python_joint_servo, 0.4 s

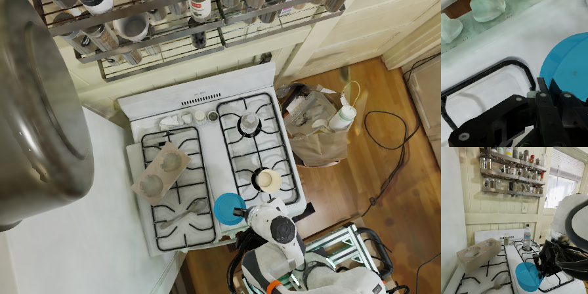R joints 17 -19 7 -170 26 160 36, 332 141 97, 11 18 -98, 58 79 21, 4. Camera 474 177 1232, 10 -5 -99, -42 -91 0
arm.servo_j([0.302, -0.334, 0.119, -2.974, 0.452, 2.786, 0.626])
arm.gripper.move(0.004)

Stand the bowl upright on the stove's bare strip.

arm.servo_j([0.400, -0.286, 0.080, -3.015, 0.580, 2.919, 0.571])
arm.gripper.move(0.000)
